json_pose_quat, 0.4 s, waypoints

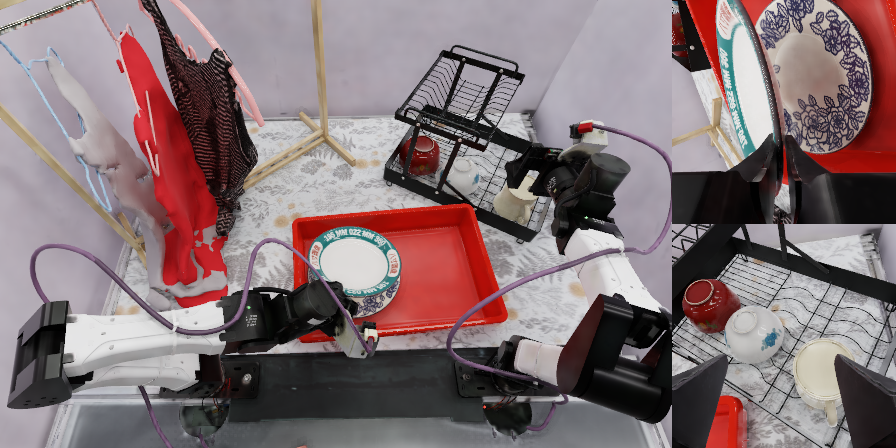R 393 -378 212, 96 5 -26, 0 -98 -17, 88. L 148 32 140, 46 -62 -64, -63 28 -72, 6. Camera -128 22 850, 52 2 -86, 0 -100 -3
{"right": {"position": [0.393, -0.378, 0.212], "rotation": [0.069, -0.792, 0.052, -0.604], "gripper": 0.088}, "left": {"position": [0.148, 0.032, 0.140], "rotation": [0.062, -0.426, 0.799, -0.420], "gripper": 0.006}}

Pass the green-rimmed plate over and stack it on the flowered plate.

{"right": {"position": [0.404, -0.409, 0.157], "rotation": [0.008, -0.771, 0.011, -0.636]}, "left": {"position": [0.149, 0.033, 0.140], "rotation": [0.065, -0.427, 0.798, -0.420], "gripper": 0.000}}
